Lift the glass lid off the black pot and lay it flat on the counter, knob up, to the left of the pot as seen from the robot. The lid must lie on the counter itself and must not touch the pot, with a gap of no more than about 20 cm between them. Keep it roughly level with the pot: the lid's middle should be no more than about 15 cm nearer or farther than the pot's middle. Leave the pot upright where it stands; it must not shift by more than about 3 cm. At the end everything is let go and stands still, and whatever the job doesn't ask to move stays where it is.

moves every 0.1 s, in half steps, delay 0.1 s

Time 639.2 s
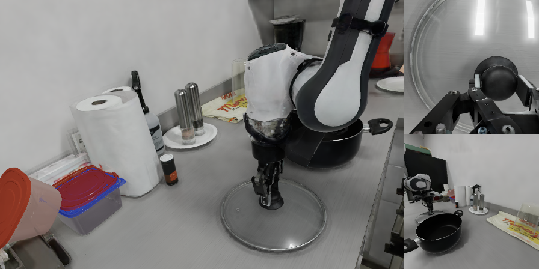C526 R524608374501600501441501419047e591453358

R508502497
R508502497
R508502497
R508502497
R508502497
R508502497498500498540
R508502497498500500540
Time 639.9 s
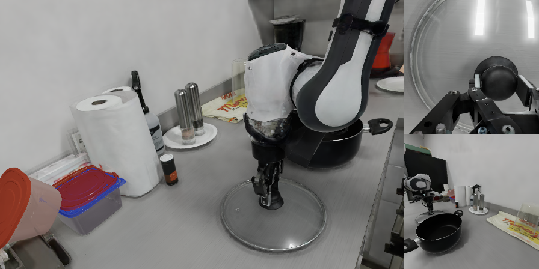C526 R524608374501600501441501419047e591453358

R508502499498500500540
R504498501500500500534
R497488504500500500525
R494478503500500502516
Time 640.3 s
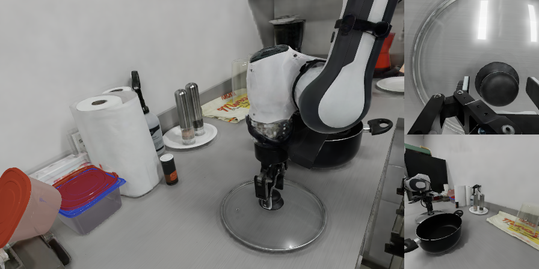C526 R526609374502600500441501419077e591452358

R496450501500500502507
R498428500
R507396495
R515372490
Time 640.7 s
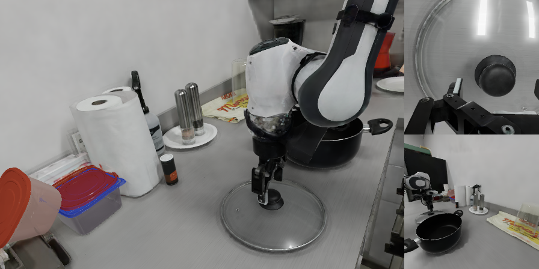C526 R524604374500600501441501419088e594450357

R522370485
R526376483
R526406483
R524432485
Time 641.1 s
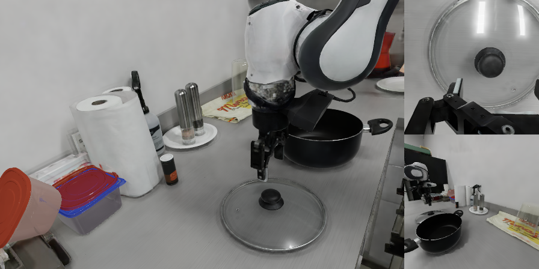C526 R525588373500600502440502420088e605442351

R520462487496496497500
R514482490494496497500
R509492491494496497500
R505496495494498499500
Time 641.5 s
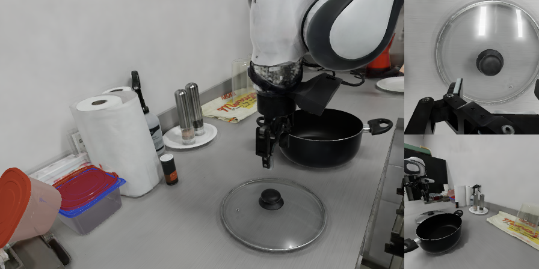C526 R528582372501600503441503420088e611438347

R503496494494498499500
R501494494494498499500
R499494496
R498494498
